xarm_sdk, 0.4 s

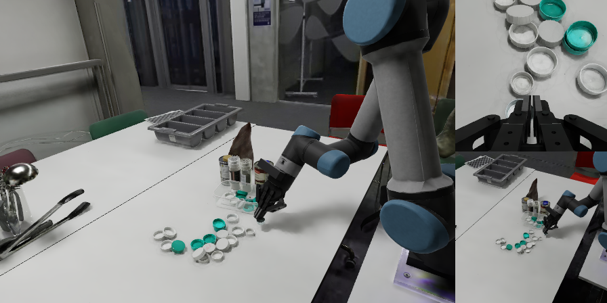R 469 97 54, 29 52 -80, 92 -38 9, 3. Camera 69 754 617, 56 -72 -41, -80 -59 -6
arm.set_servo_cartesian([468.6, 96.7, 53.6, 173.3, -36.0, 71.7])
arm.set_gripper_position(26)

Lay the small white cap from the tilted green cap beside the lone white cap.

arm.set_servo_cartesian([467.4, 98.2, 32.2, 173.9, -36.0, 71.3])
arm.set_gripper_position(0)
